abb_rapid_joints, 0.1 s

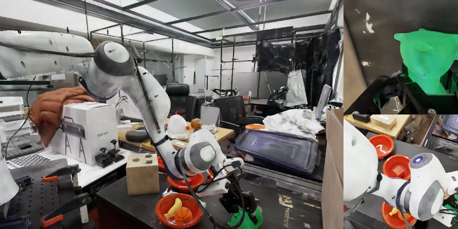R joints 9 84 -35 -79 -5 169 5, 666 -296 37, 15 -56 -82, -5 82 -57, 48. Camera 153 -585 525, 56 80 -21, 82 -58 -2
MoveAbsJ [9.0,83.6,-34.6,-79.1,-5.1,168.9,4.8], vmax, fine, tool0;
g_MoveTo 47.9;

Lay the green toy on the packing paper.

g_MoveTo 14.9;
